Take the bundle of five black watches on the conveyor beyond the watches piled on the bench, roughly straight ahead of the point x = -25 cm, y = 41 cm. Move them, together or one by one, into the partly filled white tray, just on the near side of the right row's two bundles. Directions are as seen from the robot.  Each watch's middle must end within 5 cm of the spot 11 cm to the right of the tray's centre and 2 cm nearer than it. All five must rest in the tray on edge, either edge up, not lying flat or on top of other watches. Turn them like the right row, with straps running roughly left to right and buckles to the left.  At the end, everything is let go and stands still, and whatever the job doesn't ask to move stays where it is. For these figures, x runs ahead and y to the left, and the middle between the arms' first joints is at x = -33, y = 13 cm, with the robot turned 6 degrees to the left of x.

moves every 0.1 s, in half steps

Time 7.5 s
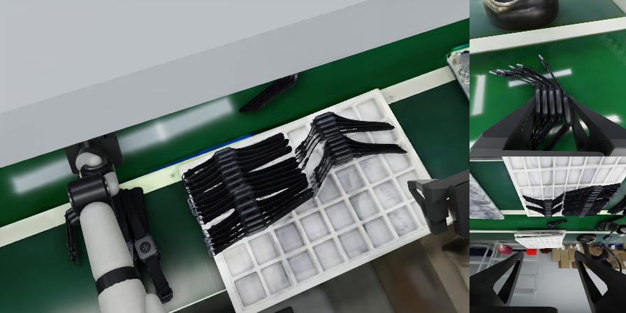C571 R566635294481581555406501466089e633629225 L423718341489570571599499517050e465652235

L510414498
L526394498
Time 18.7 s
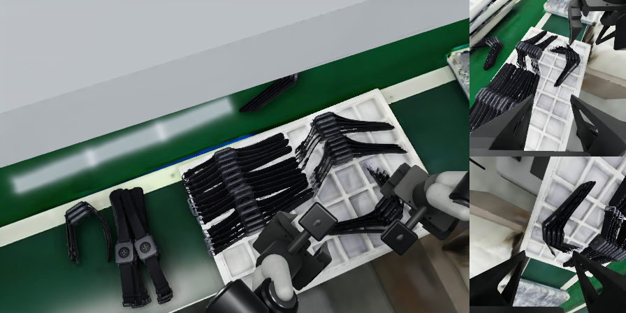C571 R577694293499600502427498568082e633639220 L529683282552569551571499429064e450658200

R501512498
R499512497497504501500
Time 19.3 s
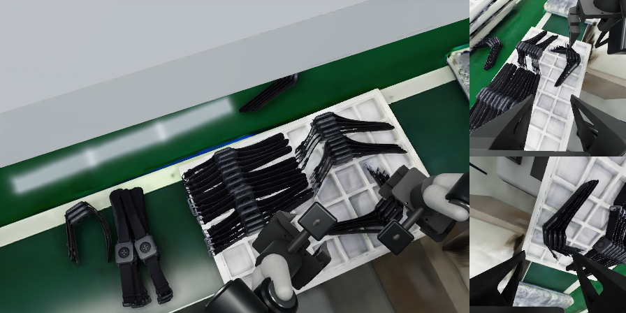C571 R577697293499600499429500571082e633639221 L529683282551569551571499429064e449657200

hold
hold
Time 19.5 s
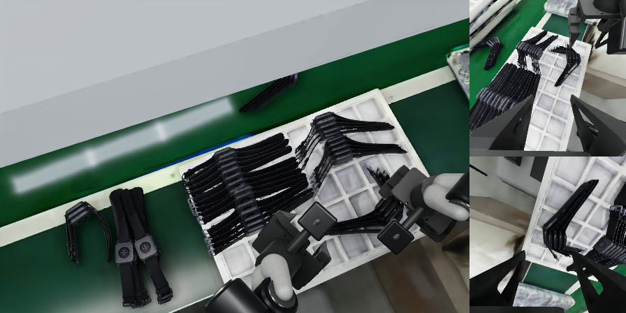C571 R577697293499600499430500571082e633640220 L529683282551569551571499429064e449657200

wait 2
R492518507501496498500
R486538513501492498500
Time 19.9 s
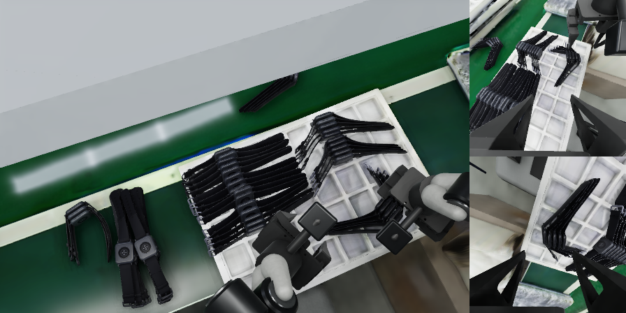C571 R576699293500600500428500569082e633639222 L529683282551569551571499429064e449657200

R486550513498494499500
R499546515
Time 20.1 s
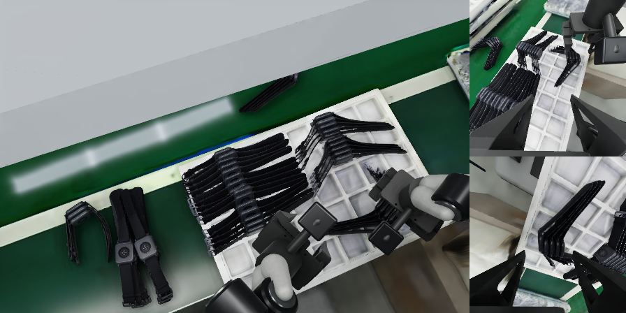C571 R575703294500600499427500568082e634637226 L529683282552569551571499429064e449657200

R499538511501498498500e498498524
R500526509e496506512
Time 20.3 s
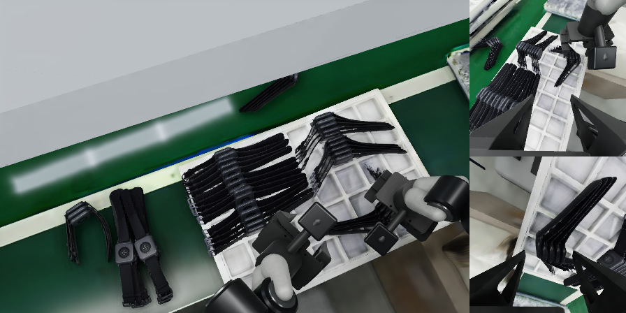C571 R574708294501600498426502567082e634636228 L529683282552569551571499429064e449657200

R502518510
R503516511
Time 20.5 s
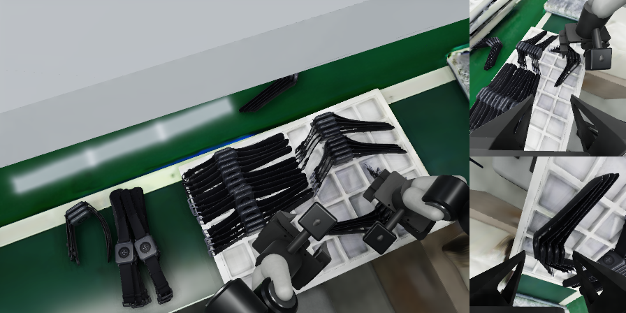C571 R574709295501600500426501567082e634637229 L529683282552569551571499429064e449657200

R503520504
R502518501
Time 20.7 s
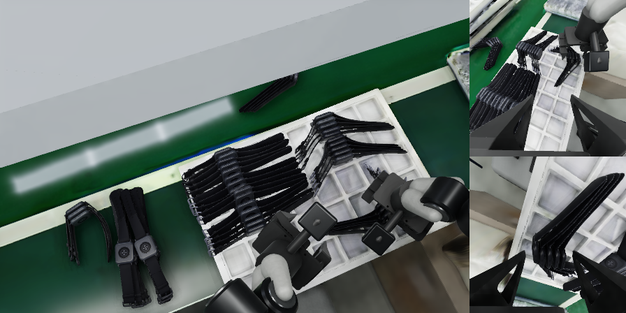C571 R574711295500600499425501567082e634637230 L529683282552569551571499429064e449657200

R504514505e496510498
R504514505e496514495
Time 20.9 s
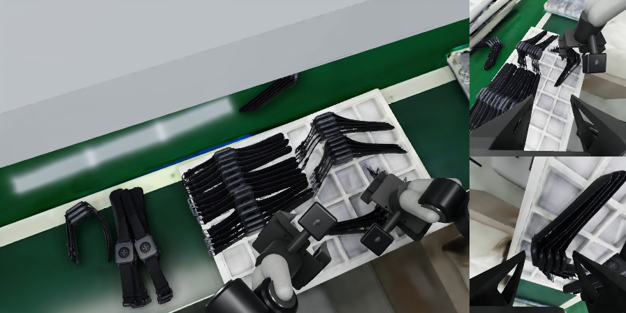C571 R574712295500600500425500567082e633637230 L529683282552569551571499429064e449657200

R503512506
R504512505
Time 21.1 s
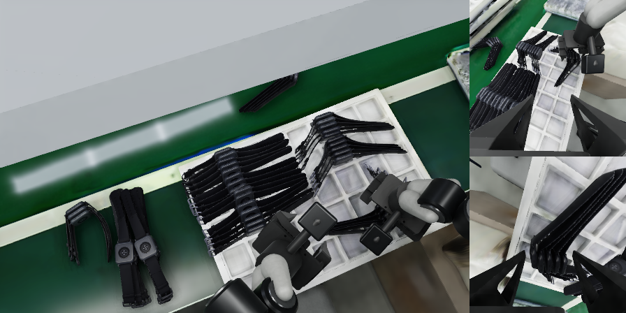C571 R574713295500600500426501567082e633638230 L529683282552569551571499429064e449657200

R505510503
R504506502500502500495
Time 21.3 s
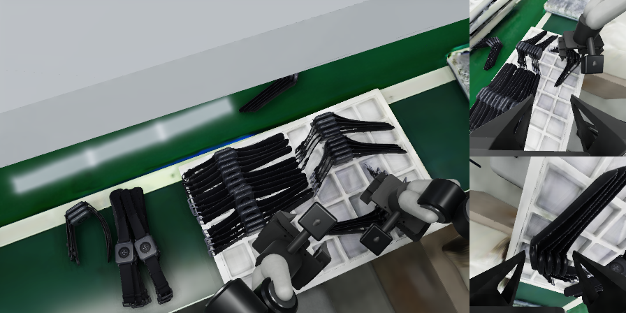C571 R574713295500600500426500567081e633638230 L529683282552569551571499429064e449657200

R504506502500502500495
R504506502500502500490e497512494
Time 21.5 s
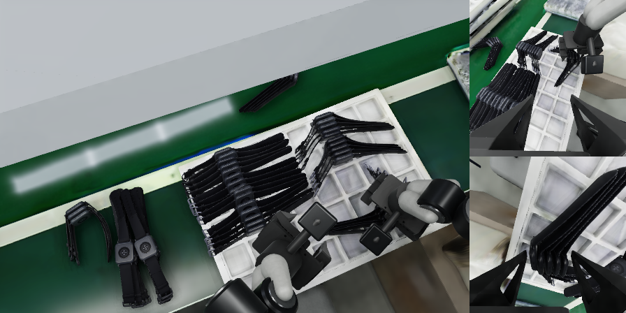C571 R574714295500600500426500567077e633638230 L529683282552569551571499429064e449657200

R504504502500502500490e497512494
R503500504499502502490
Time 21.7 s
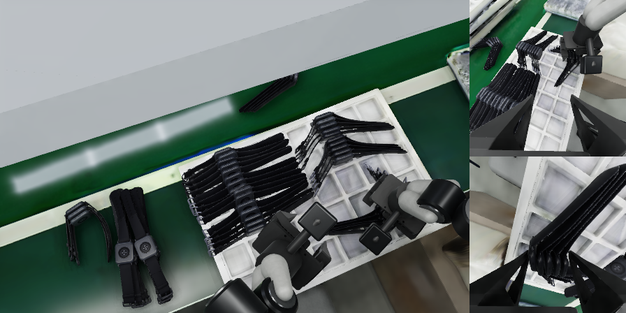C571 R574714295500600500426500568067e633639229 L529683282552569551571499429064e449657200

R502502501498500499490
R502502501500500500490
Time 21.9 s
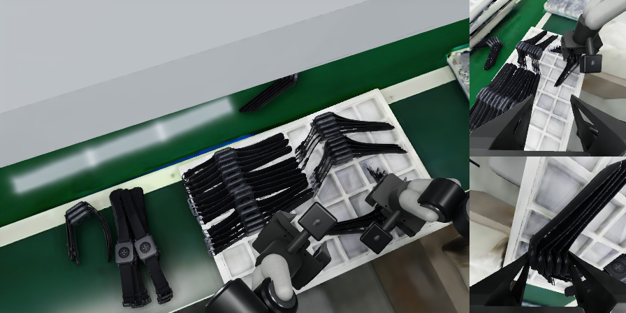C571 R575714296500600500426500568060e633639230 L529683282552569551571499429064e449657200

R500500500500500500490
R499502497500500500490
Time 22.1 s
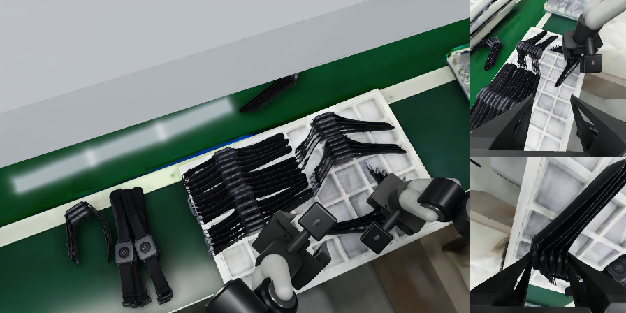C571 R575714296501600500426501568053e633639230 L529683282552569551571499429064e449657200

R498502499500500500490
R497500501499500502490
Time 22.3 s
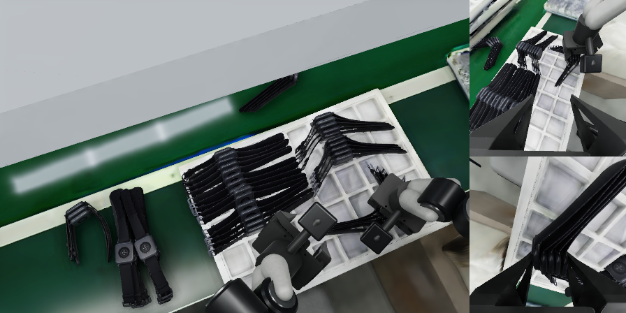C571 R575714296501600500426501568051e633639230 L529683282552569551571499429064e449657200

R496500498499500502495
R500500500500500500495
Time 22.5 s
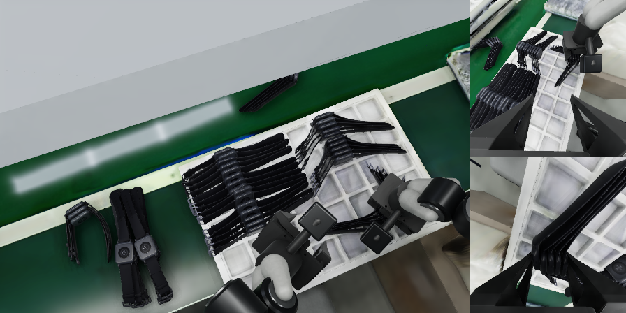C571 R575714296501600500426501568051e633639230 L529683282552569551571499429064e449657200

R500500500502500501495
R498484499500500500505
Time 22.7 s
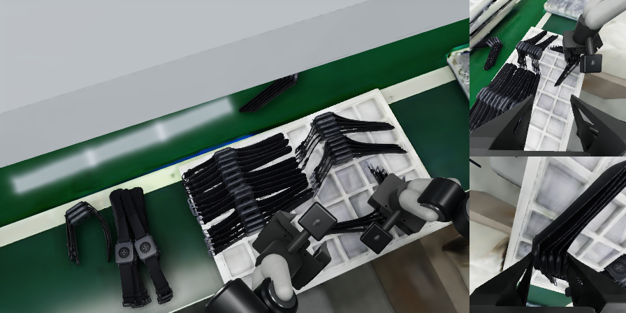C571 R575714296501600500427501568051e633639229 L529683282552569551571499429064e449657200

R498468499
R500440500
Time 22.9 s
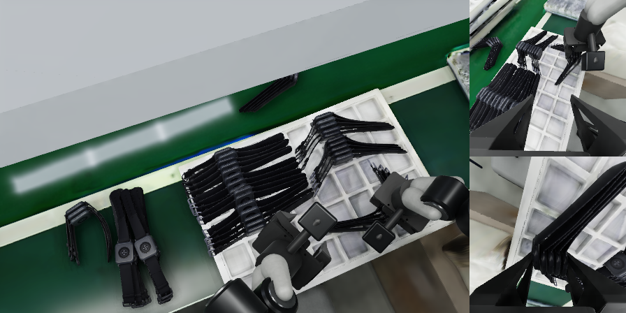C571 R575712296501600499427501568051e633640228 L529683282552569551571499429064e449657200

R496420500
R496448498502478501500
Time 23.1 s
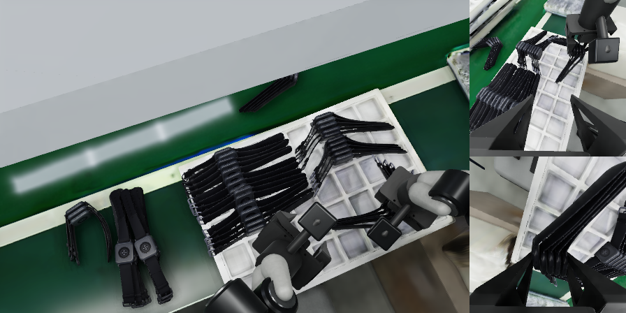C571 R575703296501600500424501566051e632641226 L529683282552569551571499429064e449657200

R496484498499458502500
R502500501497438501500
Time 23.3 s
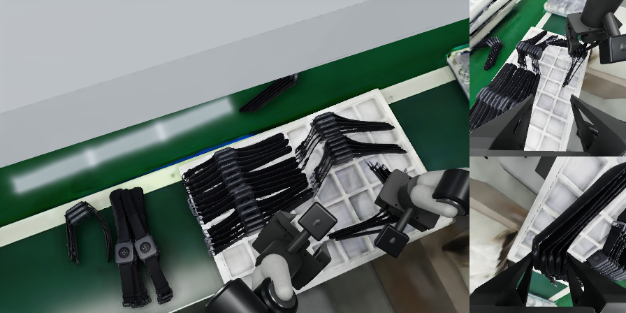C571 R574703295500600499414500551051e632640227 L529683282552569551571499429064e449657200

R505496507501422498500
R502494505503406499500
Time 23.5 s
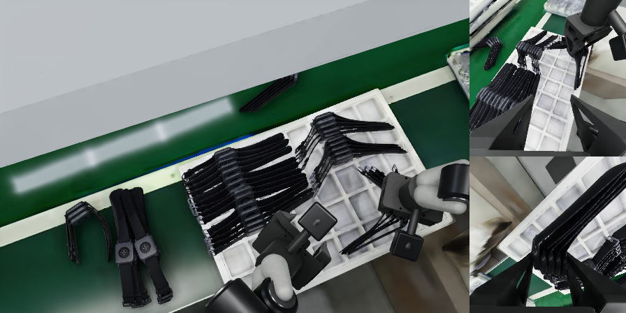C571 R574702295499600499403499523051e633636233 L529683282552569551571499429064e449657200

R502496505501398498500
R504494509502394496500
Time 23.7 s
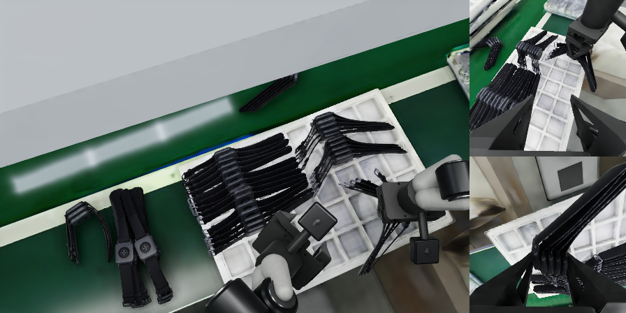C571 R574703294498600498401497486051e633627241 L529683282552569551571499429064e449657200

R505488512504394497500
R506488510502404496500
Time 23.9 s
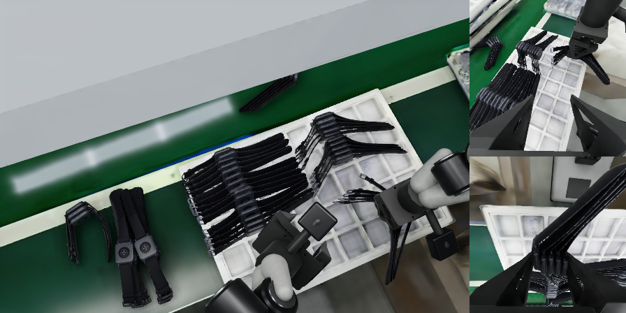C571 R574703295497600498409497459051e631619249 L529683282552569551571499429064e449657200

R506494506501416494500
R492498511503436495500
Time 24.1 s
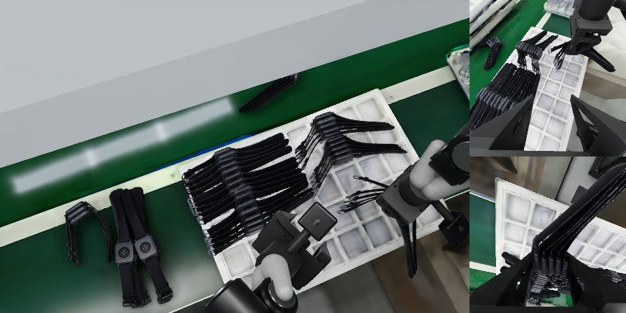C571 R574701298500600500429500430051e627611257 L529683282552569551571499429064e449657200

R484506512499452497500
R480504525503456499500
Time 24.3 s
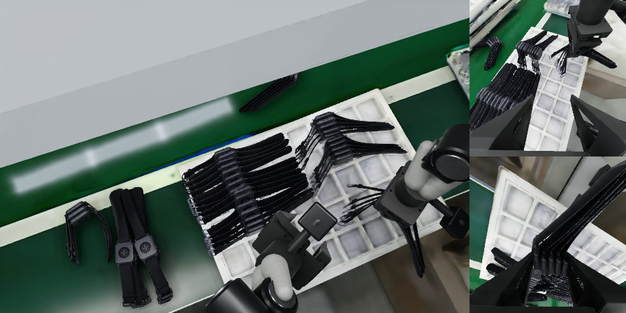C571 R573702298500600498441499419051e624608260 L529683282552569551571499429064e449657200

R478500536505458498500
R477498538505460498500e457456543
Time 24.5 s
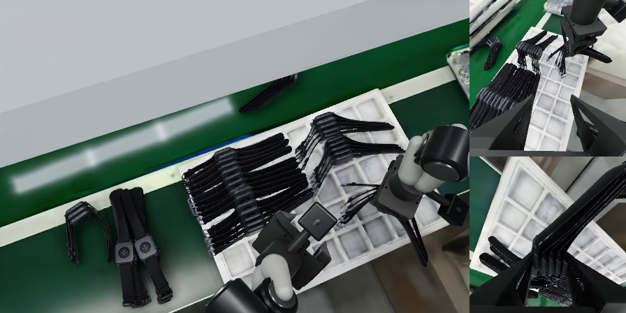C571 R571702302500600500453500412051e621605264 L529683282552569551571499429064e449657200

R477498538505458498500e452450543
R479496539506458497500
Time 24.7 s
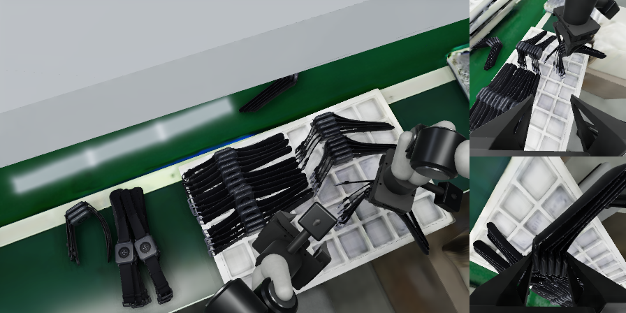C571 R569702305500600501466501406051e617601268 L529683282552569551571499429064e449657200

R478494541507458499500
R480498537507458499500
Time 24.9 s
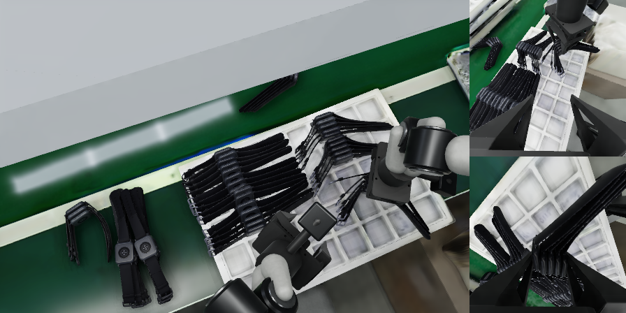C571 R566702309500600504480504402051e613598271 L529683282552569551571499429064e449657200

R480500533505458498500e439448533
R482502529505458498500e413426540
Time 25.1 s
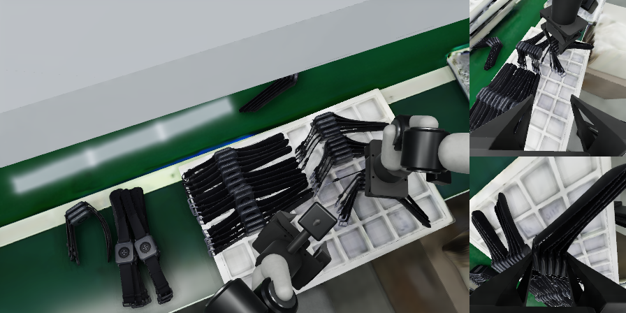C571 R565703311499600504494504400051e607594274 L529683282552569551571499429064e449657200

R486496531506460497500
R488492527505474498500
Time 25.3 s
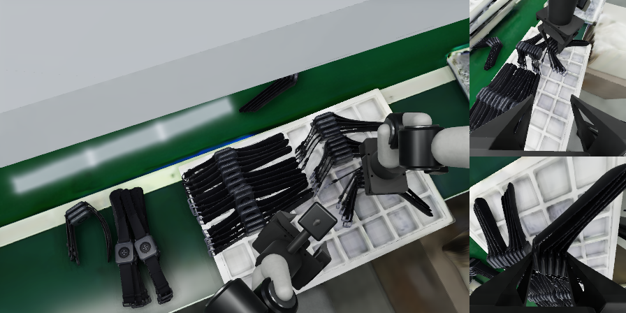C571 R564703313499600506506506400051e600588277 L529683282552569551571499429064e449657200

R492502516503482499500e462480511
R498510508503484499500
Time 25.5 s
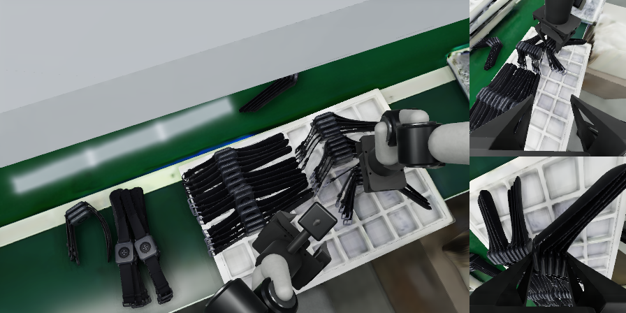C571 R563703314498600506511506401051e597587278 L529683282552569551571499429064e449657200

R496512507503486499500
R494510508503488499500
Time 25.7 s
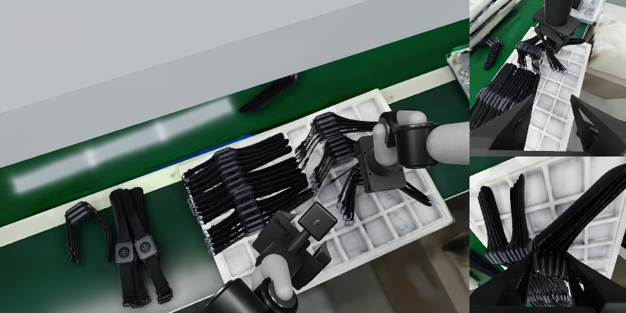C571 R563704315499600507515507401051e596587278 L529683282552569551571499429064e449657200

R494512508502486501500e477498508
R493512505502486501500e475496509
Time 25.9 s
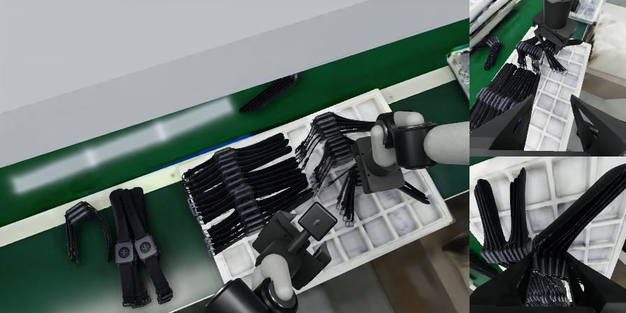C571 R563706315498600506519506402051e594587279 L529683282552569551571499429064e449657200

R498510508503488499500
R495504509504494500500
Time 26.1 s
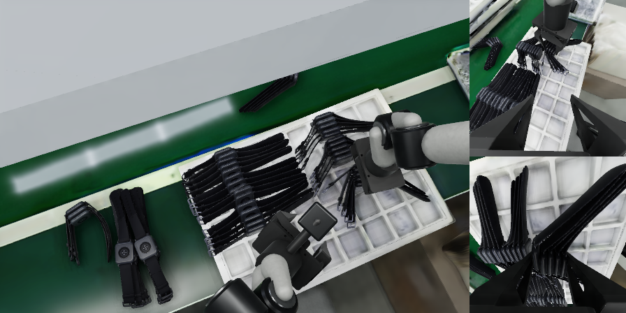C571 R562706315498600506523507403051e593587279 L529683282552569551571499429064e449657200

R497502505
R495500504
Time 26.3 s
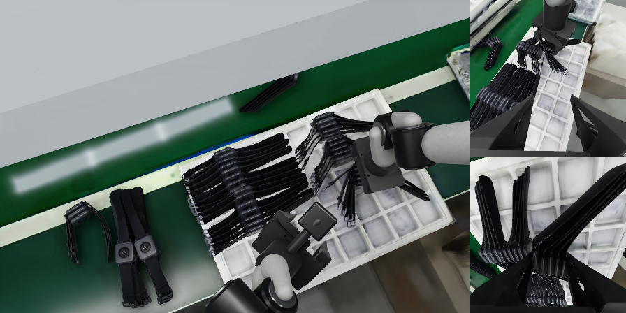C571 R562706315498600507523507403051e592587279 L529683282552569551571499429064e449657200

R496500503
R496500503
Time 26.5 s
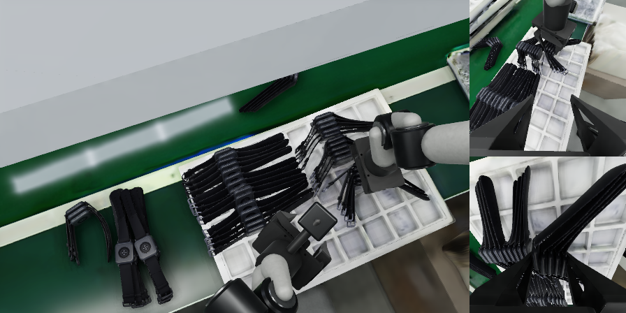C571 R562706315498600507523508403050e592587279 L529683282552569551571499429064e449657200

hold
hold
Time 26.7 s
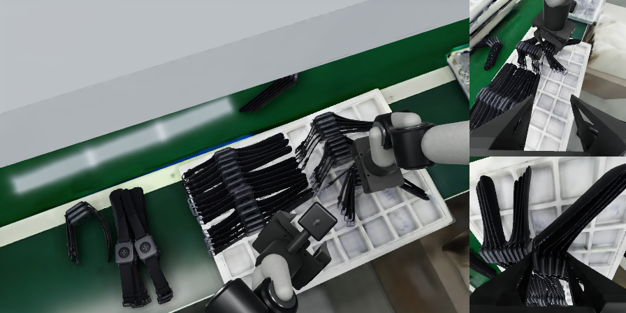C571 R562707316498600508523508403050e592587279 L529683282552569551571499429064e449657200

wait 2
R501512498
R500522496
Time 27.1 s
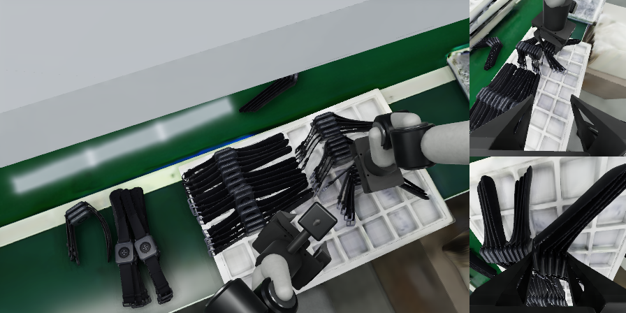C571 R563707316498600508523509403050e592588280 L529683282552569551571499429064e449657200

R501524498
R501518498
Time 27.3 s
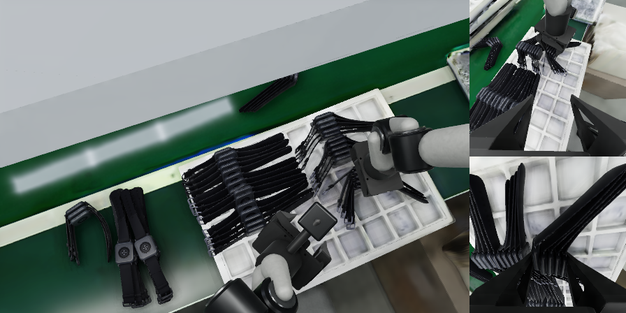C571 R563710315499600508523508403050e592589280 L529683282552569551571499429064e449657200

R498512504
R496510507
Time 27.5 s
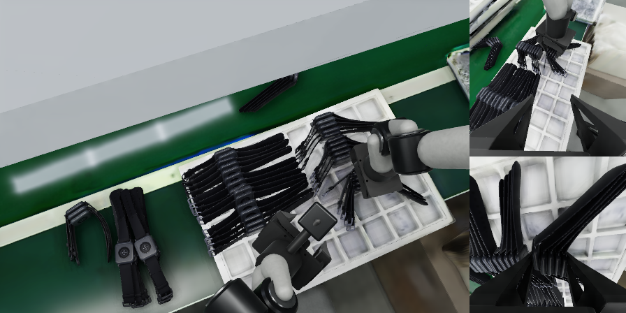C571 R563712314499600507522507403050e592591281 L529683282552569551571499429064e449657200

R495510504
R496510503
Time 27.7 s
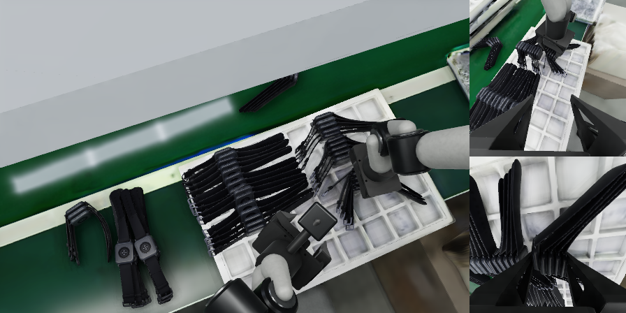C571 R563713315499600507522508403050e592591281 L529683282552569551571499429064e449657200

R496510503
R495510504
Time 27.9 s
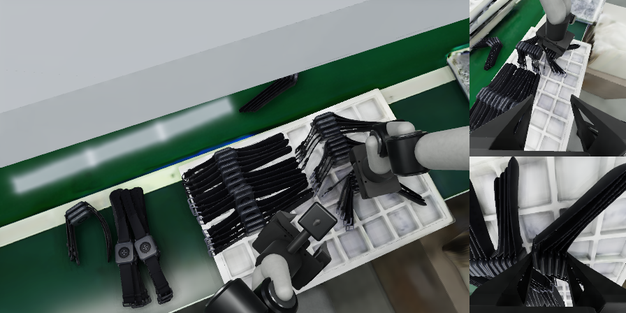C571 R563713315499600508522508403050e591592281 L529683282552569551571499429064e449657200

R496506503
R495502504501498503514
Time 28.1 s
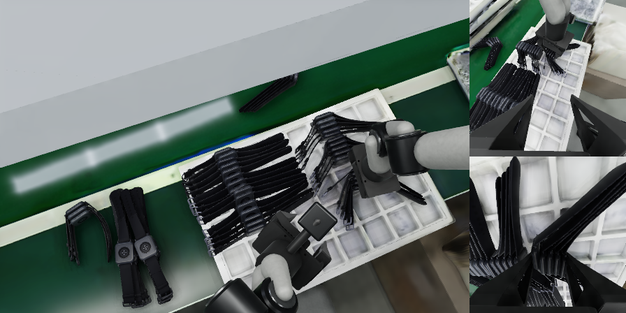C571 R563714315499600508523508403051e591592281 L529683282552569551571499429064e449657200

R495504504501498503511e492498502
R498502504501500503507e492498502
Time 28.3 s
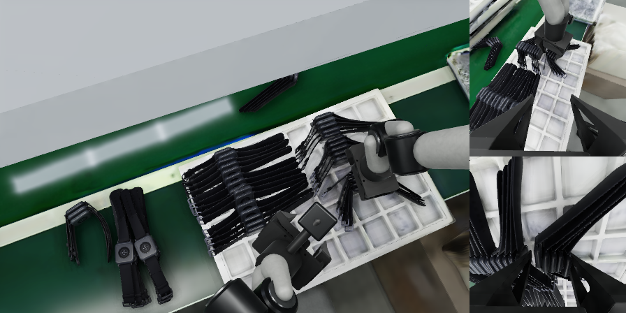C571 R562714315498600508524508403060e591592281 L529683282552569551571499429064e449657200

hold
hold
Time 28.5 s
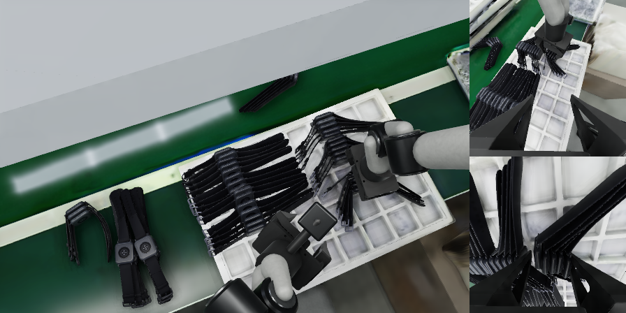C571 R562714315498600508524509403060e590592281 L529683282552569551571499429064e449657200

hold
hold
R500486500
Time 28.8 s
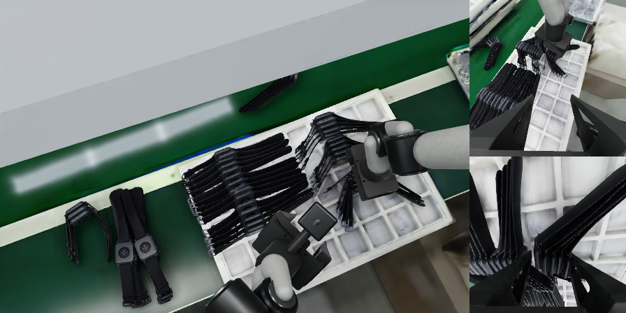C571 R563714315498600508524509403060e590592281 L529683282552569551571499429064e449657200

R501470498
R498446495
